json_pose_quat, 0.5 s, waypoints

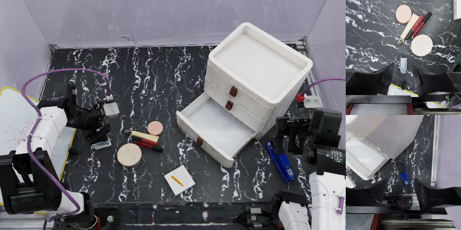R 191 -332 173, 70 -4 -72, -2 -100 3, 83. L 274 259 95, 24 -58 -78, -95 -31 -6, 55. Camera -180 0 950, 51 2 -86, 0 -100 -3
{"right": {"position": [0.191, -0.332, 0.173], "rotation": [0.018, 0.926, -0.002, 0.376], "gripper": 0.083}, "left": {"position": [0.274, 0.259, 0.095], "rotation": [0.171, 0.759, -0.561, 0.283], "gripper": 0.055}}

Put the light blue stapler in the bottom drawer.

{"right": {"position": [0.186, -0.342, 0.111], "rotation": [-0.044, 0.922, 0.119, 0.365], "gripper": 0.084}, "left": {"position": [0.264, 0.294, 0.082], "rotation": [0.203, 0.744, -0.588, 0.245], "gripper": 0.056}}
